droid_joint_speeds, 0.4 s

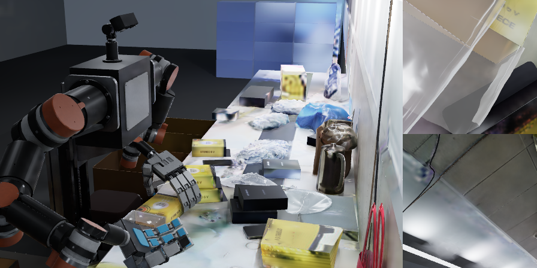R joints 124 -27 44 59 -50 81 118, 420 -534 242, 81 34 47, 28 -94 19, 140, tips -102 -35 149, -164 -201 127, -133 -216 126, -105 -236 123. L joints -67 -87 -18 93 -86 41 -68, 163 86 46, -4 27 -96, 100 -6 -5, 130, tips -103 40 146, -149 194 134, -119 209 134, -88 223 133. Camera 777 -1697 908, -24 92 -30, 97 25 0

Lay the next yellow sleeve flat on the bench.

[0.00, 0.00, 0.00, 0.00, 0.00, 0.00, 0.00, 0.00, 0.000, 0.000, 0.000, 0.000, 0.000, 0.000, 0.000, 0.000, 0.000, 0.000, 0.000, 0.000, -0.04, 0.01, 0.06, -0.01, -0.04, 0.06, -0.01, 0.02, -0.001, -0.003, 0.001, -0.012, 0.018, -0.011, -0.012, 0.019, -0.010, -0.012, 0.020, -0.009]
